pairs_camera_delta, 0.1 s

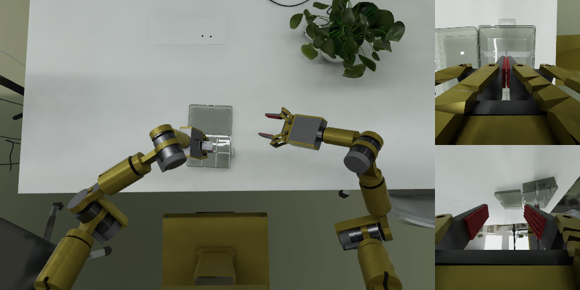R 159 -65 1212, -71 -16 69, -33 94 -12, 60. L -30 18 1286, 34 14 93, -5 99 -13, 1. Camera 1356, 0 -14 -99

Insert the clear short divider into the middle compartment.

R: position x=+0 y=+0 z=+0 grip=+1 | L: position x=-1 y=+1 z=+3 rotation rx=+0.1 ry=+0.5 rz=+0.0 grip=-1
